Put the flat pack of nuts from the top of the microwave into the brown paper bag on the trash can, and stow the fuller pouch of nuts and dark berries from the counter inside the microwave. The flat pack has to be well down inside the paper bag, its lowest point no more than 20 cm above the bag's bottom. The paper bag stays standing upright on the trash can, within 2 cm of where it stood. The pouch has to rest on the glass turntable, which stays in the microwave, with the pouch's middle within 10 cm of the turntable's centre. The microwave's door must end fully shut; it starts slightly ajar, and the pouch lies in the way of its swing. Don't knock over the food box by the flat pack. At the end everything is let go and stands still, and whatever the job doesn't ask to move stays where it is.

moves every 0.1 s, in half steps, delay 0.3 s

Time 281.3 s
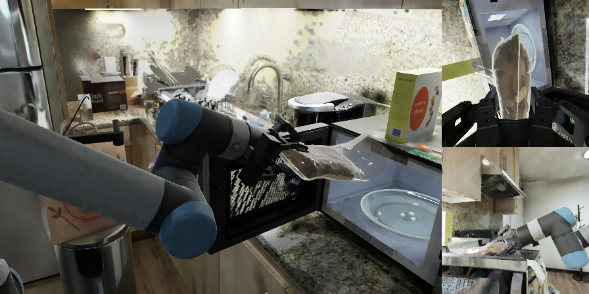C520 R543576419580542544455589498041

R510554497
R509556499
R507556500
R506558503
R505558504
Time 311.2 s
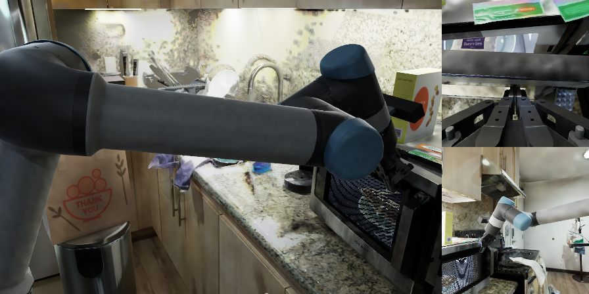C520 R590585408549585519536500407001

R526500501501494502499
R523500500
R522500499501496502499
R521502500
R518502499500496500499
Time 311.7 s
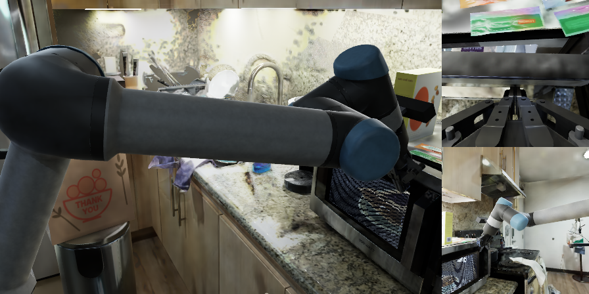C520 R594585408549585521540500408001

R516502500
R515502498
R515502498500496500499
R514502496
R513502495
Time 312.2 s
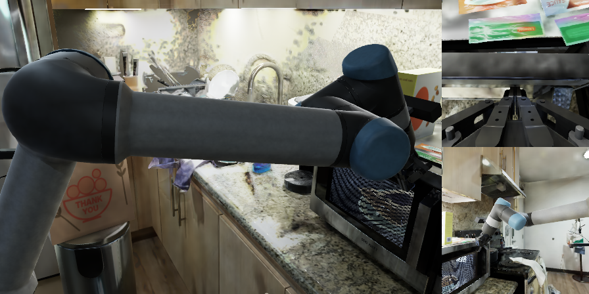C520 R597585409548585522542500409001

R513502495
R511502496
R511500496500498500499
R510500497
R510500497
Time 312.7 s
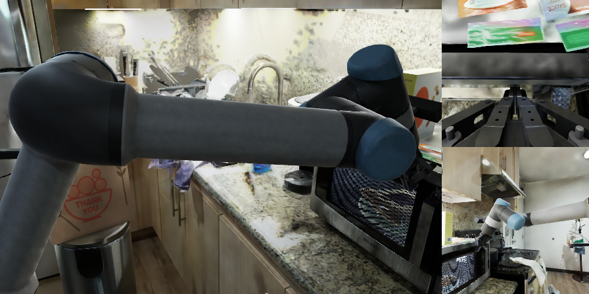C520 R599585409548585523544500410001

R510500497
R508502498
R508502498500498500499
R508502498
R509500499
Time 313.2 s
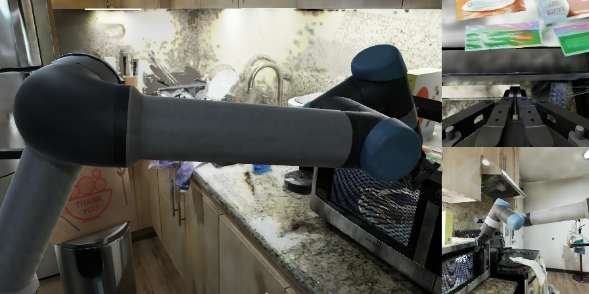C520 R600585409548585523544500410001

R506500499
R505500497
hold
hold
hold
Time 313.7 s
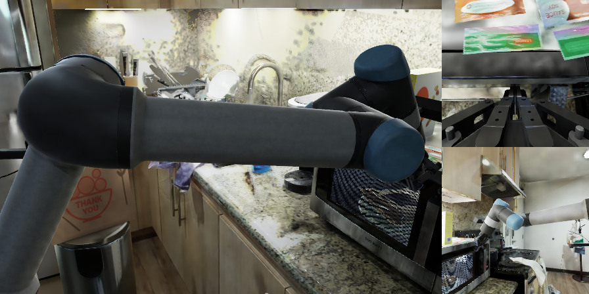C520 R601585409547585524545500411001

R492494493500498500522
R484488488500500500522
R476480486500500500522
R468474484500500500522
R462470483500500500509
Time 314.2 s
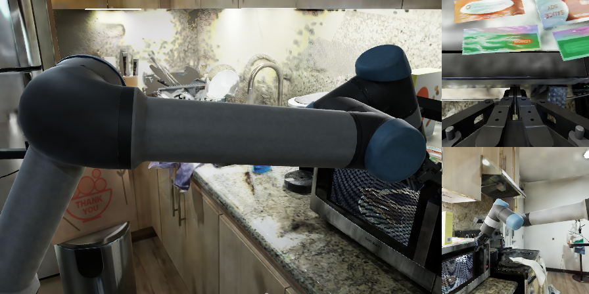C520 R601585409547585524545500411001

R459468482
R467474487
R466474485500500500522
R466474485500500500522
R463472484500500500522
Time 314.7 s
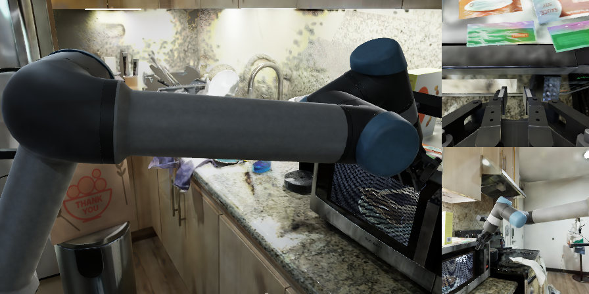C520 R597582406547585524545500411023

R460470484500500500522
R458468483500500500509
R458468483
R466474485
R474480492
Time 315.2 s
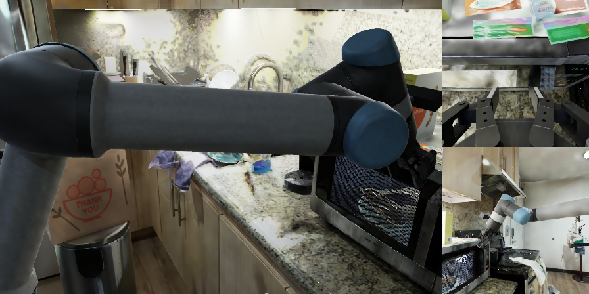C520 R593578404547585524545500411045

R483486494
R489492497
R492494498
R493496500
R494496501
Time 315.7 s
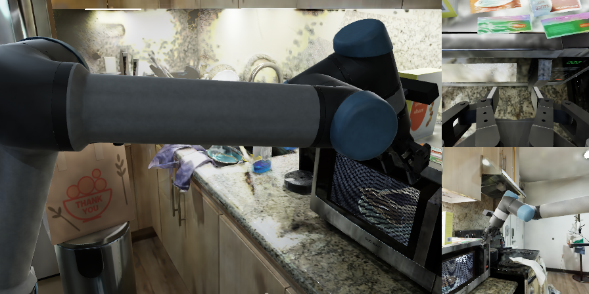C520 R589575402547585524545500411045

R496498500
hold
hold
hold
hold
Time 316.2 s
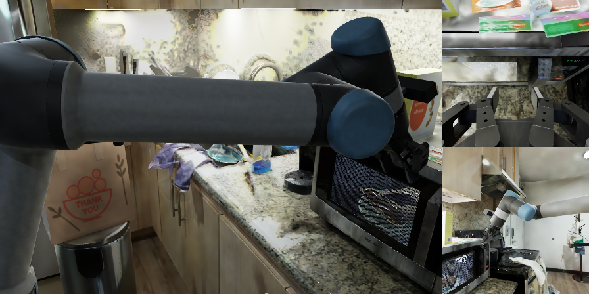C520 R588575402547585524545500411045

hold
hold
hold
hold
hold
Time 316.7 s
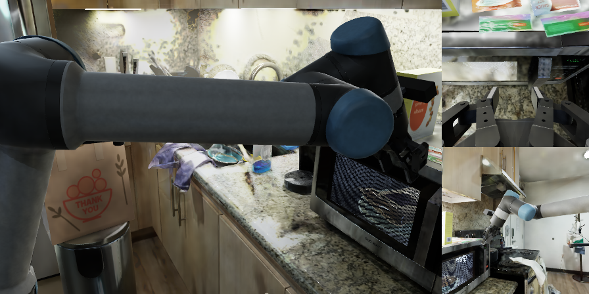C520 R588575402547585524545500411045

hold
hold
hold
hold
hold
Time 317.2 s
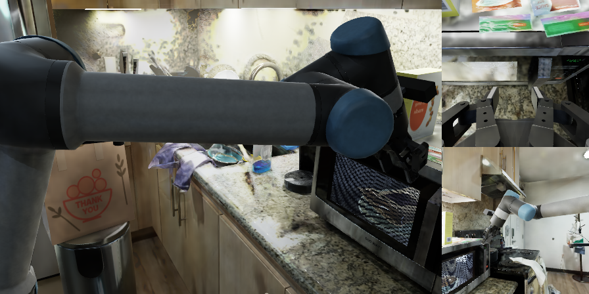C520 R588574402547585524545500411045

hold
